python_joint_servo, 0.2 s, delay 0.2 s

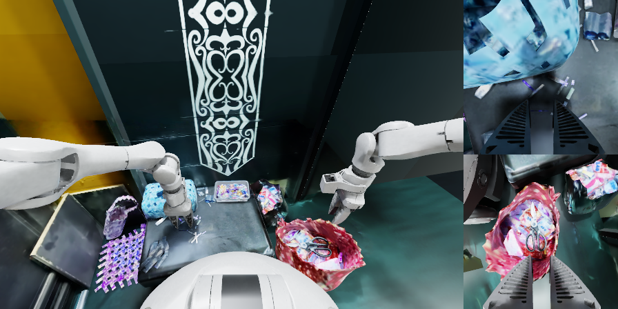R joints 56 -61 -140 -99 31 -32 45, 456 -371 341, 0 0 -100, 99 -13 0, 33. L joints -21 38 106 -66 -138 45 42, 488 226 231, 0 -1 -100, 4 -100 1, 46. Base. Camera 44 24 972, 78 0 -62, 0 -100 0
right.servo_j([0.980, -1.063, -2.452, -1.734, 0.536, -0.562, 0.779])
right.gripper.move(0.033)
left.servo_j([-0.366, 0.668, 1.854, -1.156, -2.414, 0.789, 0.726])
left.gripper.move(0.046)
base.move(0.000, 0.000, 0.000)

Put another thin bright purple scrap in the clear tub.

right.gripper.move(0.036)
left.servo_j([-0.363, 0.669, 1.854, -1.157, -2.410, 0.789, 0.726])
left.gripper.move(0.048)
